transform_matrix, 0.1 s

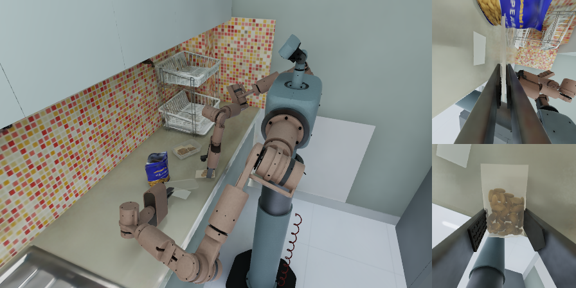R 352 49 65, 17 7 -98, 37 -93 0, 49. L 431 295 129, 11 -94 -33, 15 -31 94, 5. Camera -70 995 951, 31 -76 -56, -93 -38 0
right matrix: 0.912 0.372 0.174 0.352 0.365 -0.928 0.070 0.049 0.188 0.000 -0.982 0.065; gripper: 0.049
left matrix: 0.982 0.153 0.113 0.431 0.156 -0.308 -0.939 0.295 -0.108 0.939 -0.326 0.129; gripper: 0.005

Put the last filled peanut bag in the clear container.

right matrix: 0.940 0.284 0.188 0.379 0.275 -0.959 0.071 0.038 0.200 -0.015 -0.980 0.068; gripper: 0.044
left matrix: 0.982 0.154 0.113 0.431 0.156 -0.308 -0.938 0.295 -0.110 0.939 -0.327 0.129; gripper: 0.000
